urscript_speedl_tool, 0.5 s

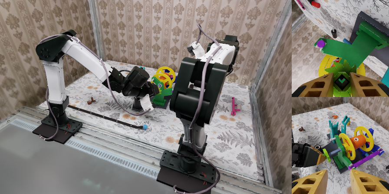R 163 324 658, -57 45 69, 76 -1 64, 27. L 44 466 699, 65 47 59, -71 65 27, 20. Camera 598, 0 58 82, 100 0 0

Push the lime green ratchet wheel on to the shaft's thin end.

speedl(in_tool([0.000, 0.000, 0.000, 0.00, 0.00, 0.00]), a=5) # right
rq_move(177) # right
speedl(in_tool([-0.005, -0.002, 0.005, 0.00, 0.00, 0.01]), a=5) # left
rq_move(255) # left
